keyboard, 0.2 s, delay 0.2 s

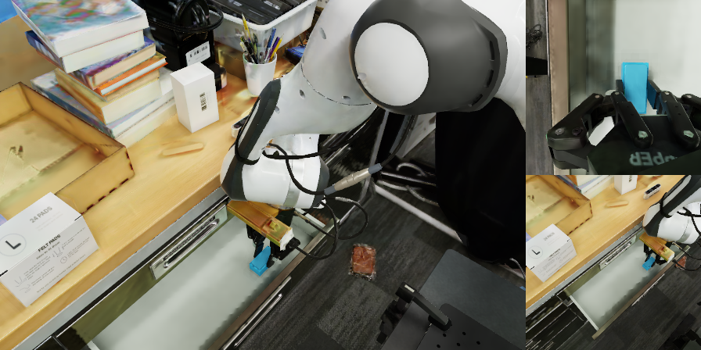R 3 805 502, -20 95 -26, -76 2 65, 31. Camera 935, 0 73 69, 100 0 0

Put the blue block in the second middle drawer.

> r1 z17
